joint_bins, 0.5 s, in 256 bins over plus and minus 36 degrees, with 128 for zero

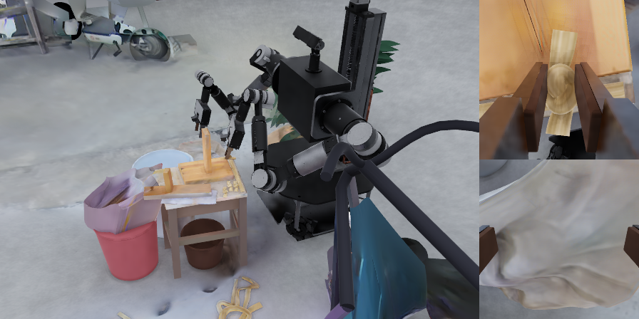R joints 123 -66 -86 -114 31 133 11, 403 -464 355, 23 2 -97, 0 -100 -3, 74. L joints -138 -115 158 -106 -29 131 -76, 404 37 520, 29 -8 -95, -27 -96 0, 15. Camera 868 1477 1529, -28 -78 -56, -94 34 0

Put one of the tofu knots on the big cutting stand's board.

128 128 128 128 128 128 128 255 122 123 132 157 132 118 94 53
